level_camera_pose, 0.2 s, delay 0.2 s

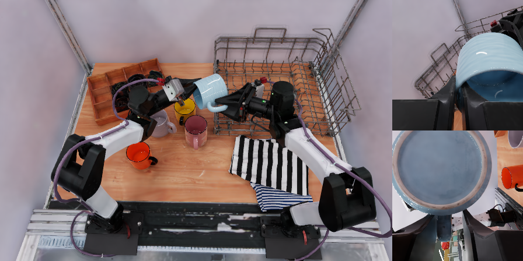R 63 656 478, -89 11 44, 5 99 -16, 30. L -1 637 554, 88 -26 39, 47 40 -79, 7. Camera 948, -1 86 50, 100 2 0
R516664370411511544505599484030 L500659388588474539547540421007

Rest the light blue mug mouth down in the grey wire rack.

R516662370411509544504599487000 L500659388588473539547540421000
